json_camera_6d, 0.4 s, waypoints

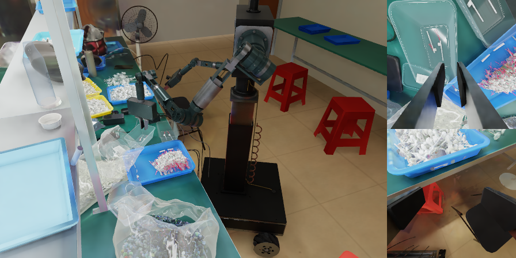R -207 -311 2052, -73 50 47, 15 -56 82, 80. L -264 -13 1490, 0 83 56, 90 24 -35, 16. Base. Camera 954, 0 -83 -56
{"right": {"position": [-0.207, -0.311, 2.052], "rotation": [-0.670, -0.664, -0.332, 0.150, -0.559, 0.815], "gripper": 0.080}, "left": {"position": [-0.264, -0.013, 1.490], "rotation": [0.428, -0.509, 0.747, 0.904, 0.244, -0.351], "gripper": 0.016}, "base": [0.000, 0.000, 0.000]}

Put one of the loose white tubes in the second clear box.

{"right": {"position": [-0.207, -0.311, 2.052], "rotation": [-0.670, -0.664, -0.332, 0.150, -0.559, 0.816], "gripper": 0.080}, "left": {"position": [-0.213, 0.045, 1.479], "rotation": [0.753, -0.369, 0.545, 0.658, 0.428, -0.619], "gripper": 0.017}, "base": [0.000, 0.000, 0.000]}
